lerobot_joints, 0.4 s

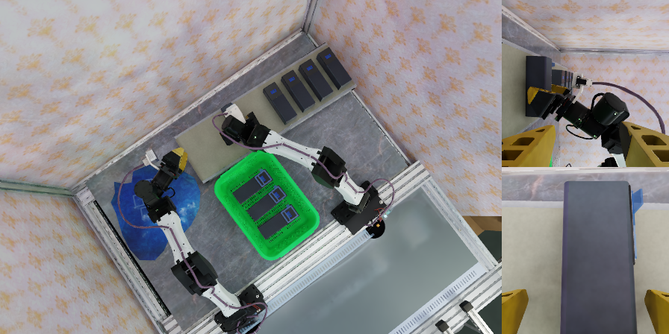R joints 22 128 108 -41 16 24, 527 -146 86, 53 -8 -85, -13 -99 1, 93. L joints -4 132 100 26 67 -86, 549 76 219, 26 -96 -5, 3 -4 100, 51. Camera 241 35 1424, 10 -9 -99, -66 -75 0
{"right_j1.pos": 21.7, "right_j2.pos": 128.2, "right_j3.pos": 108.1, "right_j4.pos": -40.6, "right_j5.pos": 15.6, "right_j6.pos": 24.0, "right_grip.pos": 100, "left_j1.pos": -4.1, "left_j2.pos": 131.9, "left_j3.pos": 100.3, "left_j4.pos": 26.3, "left_j5.pos": 67.2, "left_j6.pos": -86.1, "left_grip.pos": 55}

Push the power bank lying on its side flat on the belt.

{"right_j1.pos": 22.0, "right_j2.pos": 128.6, "right_j3.pos": 108.7, "right_j4.pos": -40.6, "right_j5.pos": 14.7, "right_j6.pos": 24.6, "right_grip.pos": 100, "left_j1.pos": -4.1, "left_j2.pos": 131.9, "left_j3.pos": 100.3, "left_j4.pos": 26.3, "left_j5.pos": 67.2, "left_j6.pos": -86.1, "left_grip.pos": 55}
